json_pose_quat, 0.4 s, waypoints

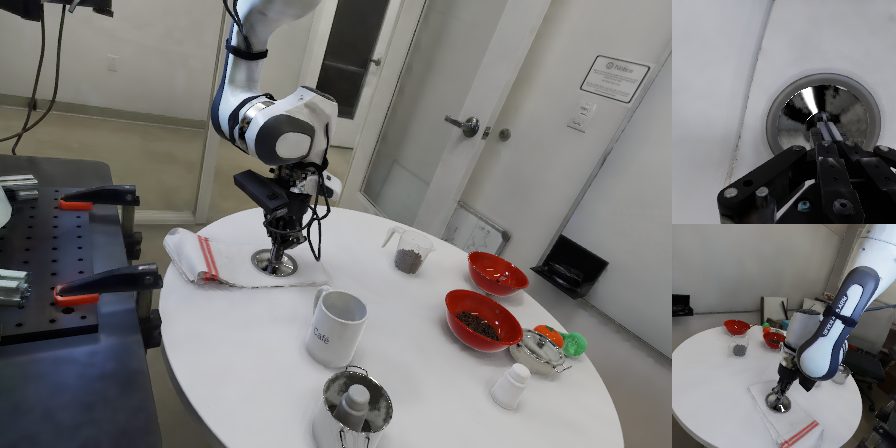R 488 113 29, -1 0 -100, -19 98 0, 2. Camera 123 -516 476, 56 72 -42, 83 -48 28
{"arm": {"position": [0.488, 0.113, 0.029], "rotation": [0.002, 0.098, -0.995, -0.001], "gripper": 0.002}}

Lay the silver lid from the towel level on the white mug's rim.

{"arm": {"position": [0.477, 0.110, 0.060], "rotation": [0.004, 0.098, -0.995, -0.001], "gripper": 0.000}}
